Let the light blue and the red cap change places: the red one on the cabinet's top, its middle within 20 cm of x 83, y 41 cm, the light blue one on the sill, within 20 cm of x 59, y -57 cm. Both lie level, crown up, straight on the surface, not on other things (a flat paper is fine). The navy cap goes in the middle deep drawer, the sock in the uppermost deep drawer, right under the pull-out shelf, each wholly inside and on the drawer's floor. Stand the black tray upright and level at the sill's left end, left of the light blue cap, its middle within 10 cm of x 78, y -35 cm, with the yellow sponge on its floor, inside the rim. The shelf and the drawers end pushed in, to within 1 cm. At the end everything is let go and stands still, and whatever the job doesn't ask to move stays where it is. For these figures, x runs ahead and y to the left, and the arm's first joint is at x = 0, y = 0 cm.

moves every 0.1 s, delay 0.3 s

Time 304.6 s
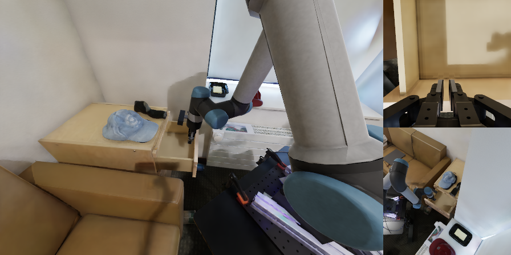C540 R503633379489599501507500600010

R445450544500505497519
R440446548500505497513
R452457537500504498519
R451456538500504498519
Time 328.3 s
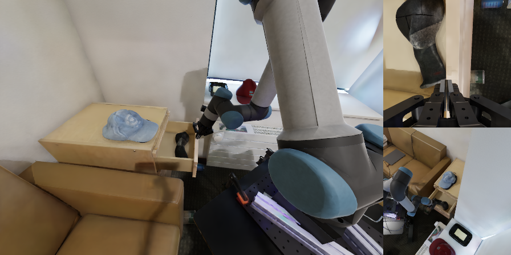C540 R516636387467594502594533495001

R520510490500500506499
R516508492500500504499
R508511494
R501514496
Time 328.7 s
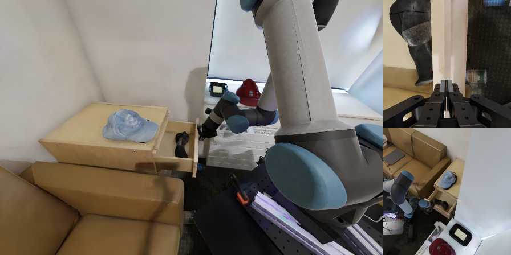C540 R521638385462593502592538495001

R495517498
R492519499
R490520499
R489521499
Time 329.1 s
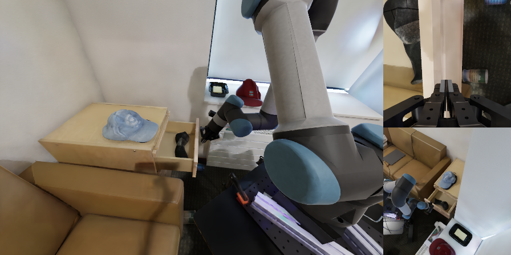C540 R524640384460592502591540495001

R490518499
R486513500500500502499
R483508500500500503499
R479504501500500504499
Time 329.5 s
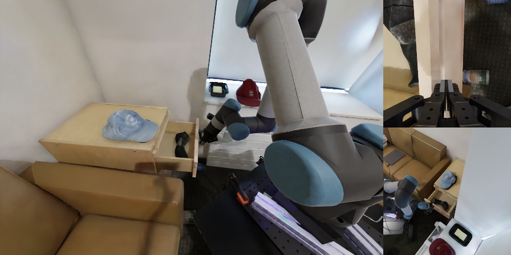C540 R522645384460592502591540495001

R476501501500500505499
R475500501500500506499
R474499501500500506499
R474499501500500506499
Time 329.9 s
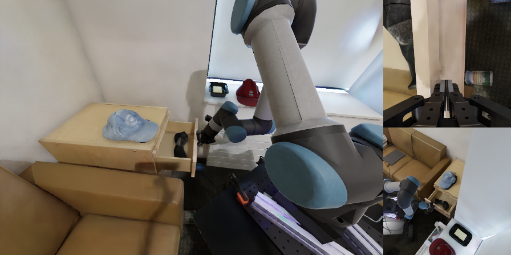C540 R518648384458591502591542495001

R473499501501500506499
R479499500501500505499
R478499500501500505499
R478499500500500505499
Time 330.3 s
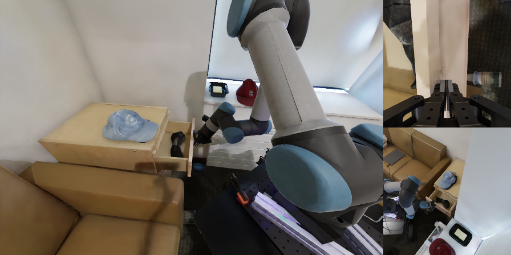C540 R512648385454589502589546495001

R476499500500500505499
R475498500500500506499
R474498501500499506499
R473498501500499506499
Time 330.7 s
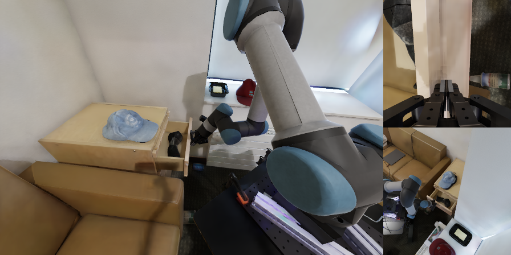C540 R507648385451587503587550495001

R473498501500499506499
R472498501500500506499
R478499500500500505499
R478499500501500505499
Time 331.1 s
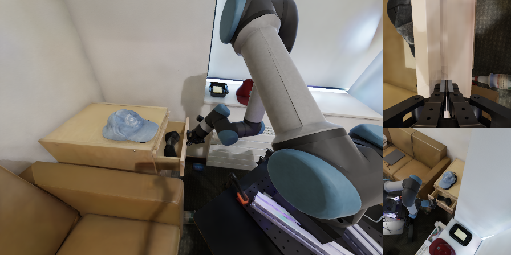C540 R502648385447585502584553495001

R478499500501500505499
R477498500501500505499
R475498501500500506499
R474498501500500506499
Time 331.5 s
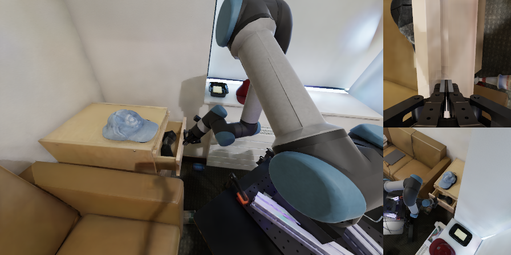C540 R496648385443582503582557495001

R473498501500500506499
R473498501500500506499
R473498501500500506499
R479498500500500505499
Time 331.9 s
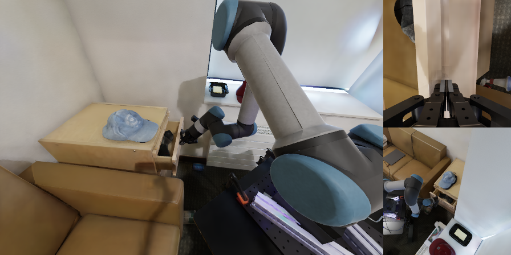C540 R491648386440580503580560496001

R479498500500499505499
R478498500501499505499
R476498500501499505499
R474498500501500506499
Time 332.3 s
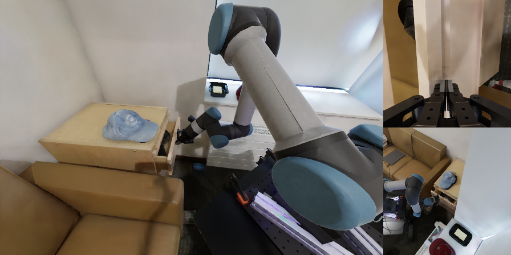C540 R485648386436577503577564495001

R473498500500500506499
R473498500500500506499
R473498500500500506499
R473498500500500506499
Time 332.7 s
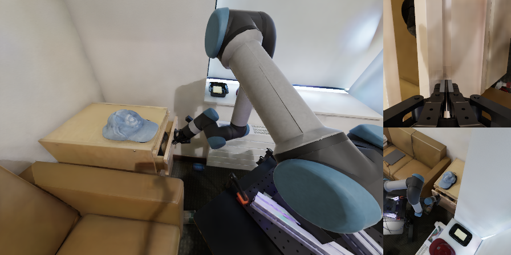C540 R480647386433575503574567496001

R479498500500500505499
R483498500500500504499
R487499500
R489499500
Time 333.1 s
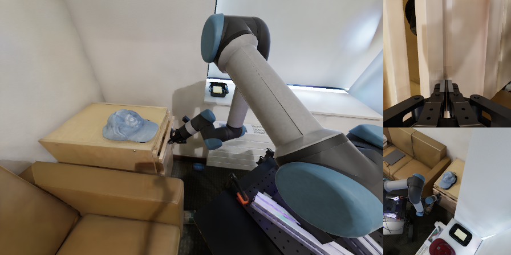C540 R474647387430571504571570496001

R490499499
R490499499
R490499499
R492499499
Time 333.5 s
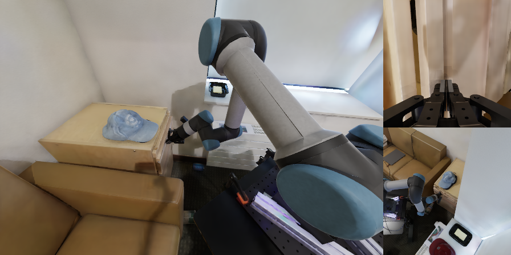C540 R471647387428570504570572496001

R494499499
R501502497
R506506494500499500499
R511509492
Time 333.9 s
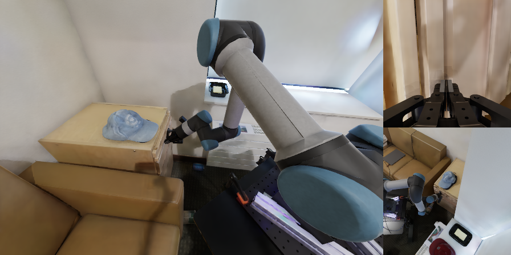C540 R469647387428569504569572496001

R515512490
R517513489501499500499
R518514488
R519514488
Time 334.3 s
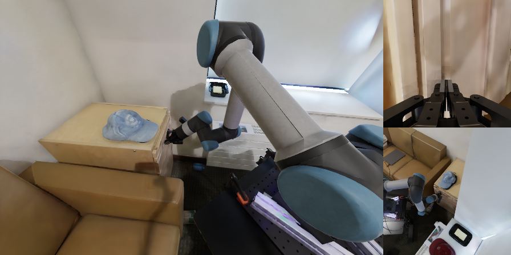C540 R470648386428569504569572496001

R517512489
R514514489503495499514
R511516488506492498508
R509518488508488497508
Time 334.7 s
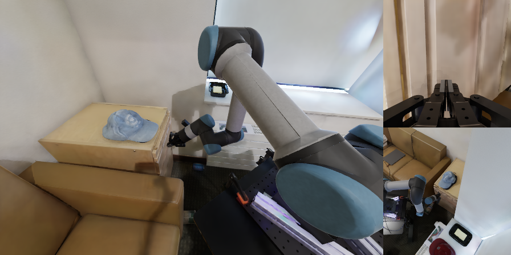C540 R474651384428569504569572497001

R507517488509488497508
R505518488509488497509
R504519488510487497506
R503520487510487497508
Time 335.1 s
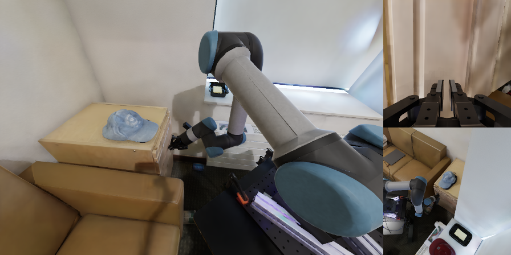C540 R476655381429570503570571504010

R502520488510487498508
R501520487510487498512
R501520487510486497508
R500521487511486497508
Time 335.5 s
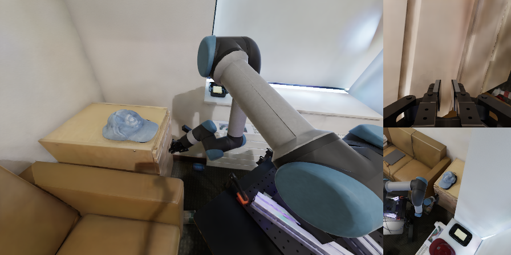C540 R477659378430572501571569517016

R500520488510486497508
R500521487510486497512
R501521487510486497508
R501521487511486497508
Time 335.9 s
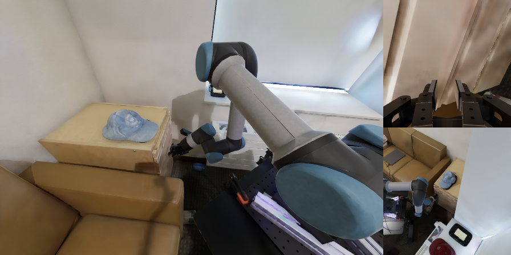C540 R477664375431573499569565531024

R501521487510487497508
R501521487510487497512
R501521487510486497508
R500521487511486497508
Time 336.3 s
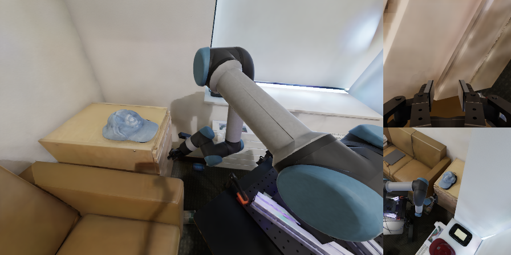C540 R477669373433574498566560545033

R500520488510486498508
R500520488511486498511
R501520488511486497508
R501521487511486497508
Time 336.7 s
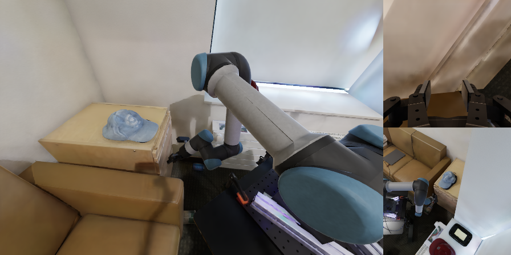C540 R477674370435576497562555557041

R501520488510487497508
R501520488510487497512
R501521488510486497509
R500521487511486497509
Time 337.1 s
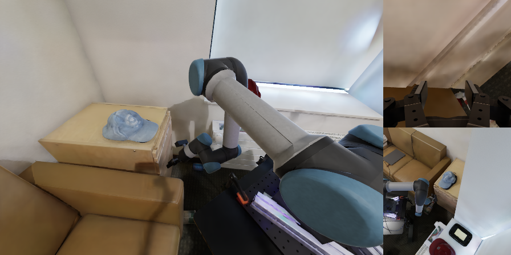C540 R477679367437578497555548568049

R500520488510486497509
R500519488510487498512
R499518490510487498508
R499517491509488498508
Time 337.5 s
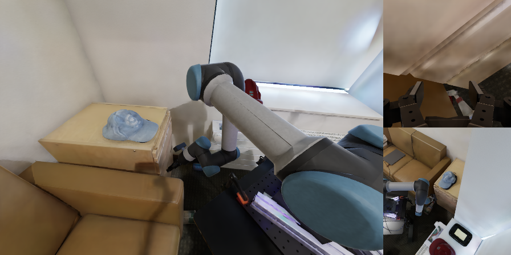C540 R477684364439579496548540578057

R499516492509489498508
R499515492508490498500
R499512494506492498500
R498510495504494499518
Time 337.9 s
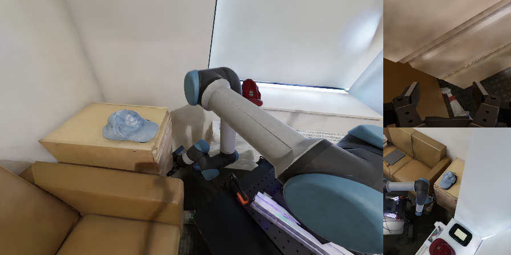C540 R477688362441581496540533586066

R497509497503496499518
R496509497502498499518
R495508498501499499518
R495508498500499500509
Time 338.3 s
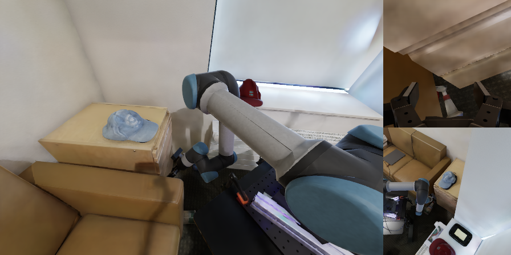C540 R477691360442581497534528590067

R496507499
R496507499
R497506498
R497505498
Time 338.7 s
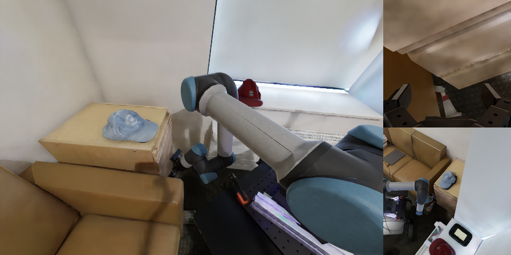C540 R476693360442582497533526591085

R497505498
R497504498
R498504498
R498504498
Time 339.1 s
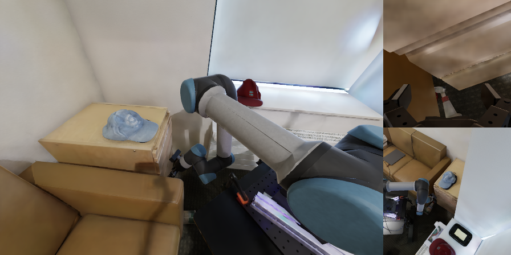C540 R475694360442582497533526591085

R498504498
R498504498
R498504498500500499500
R499504498
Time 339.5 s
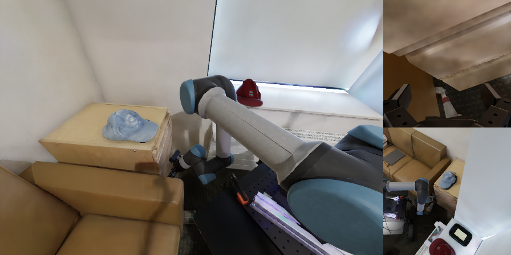C540 R474695360442581497532527591085

R499504499
R499504499
R499504499
R499504499
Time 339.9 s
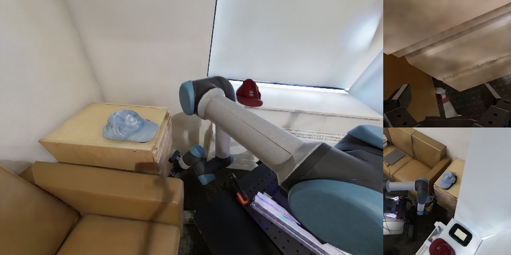C540 R473696360442582497532526591085

R500503499
R500502499
R500501498
R501501498
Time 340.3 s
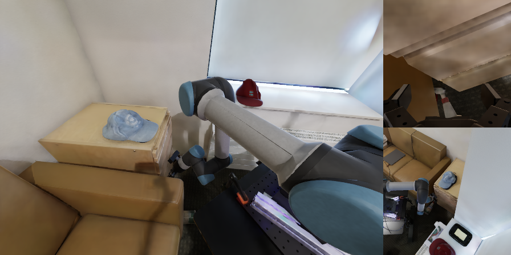C540 R473697360442582497532526591085

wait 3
R496504499
R491508499
R486511500
R483513500
R481514501
R481515501
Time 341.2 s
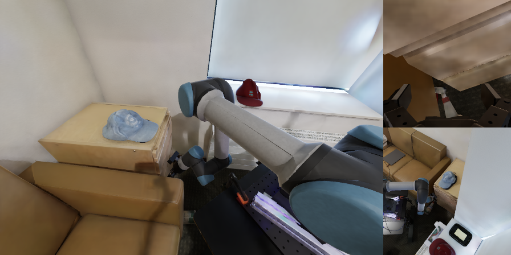C540 R472698359443582497533526591085

R482514501
R486510504
R491506507
R495503510
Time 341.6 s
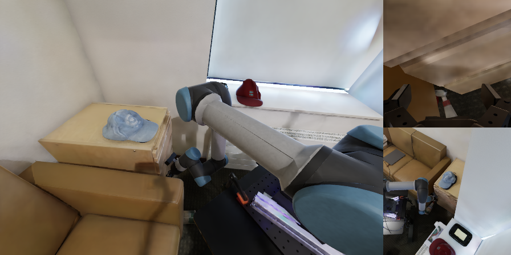C540 R468701359443582497533526591085

R498501512
R499500511
R499500508
R505499506
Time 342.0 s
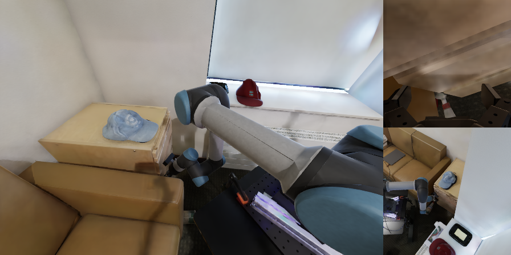C540 R465703360443582497533526591085

R511499504
R517499504
R518499504
R520499504
